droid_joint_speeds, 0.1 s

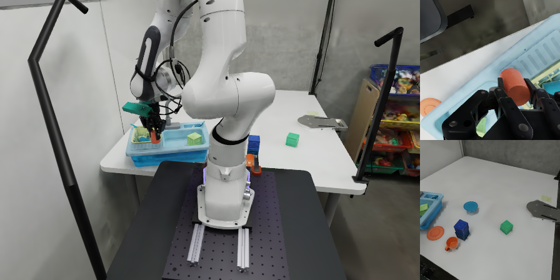R joints 27 19 17 -142 -17 158 85, 322 340 154, 0 -2 -100, 42 91 -2, 36. Camera -662 -32 725, 86 11 -50, 13 -99 0

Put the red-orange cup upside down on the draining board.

[-0.02, 0.00, 0.01, -0.01, 0.01, 0.02, -0.03, 1.00]
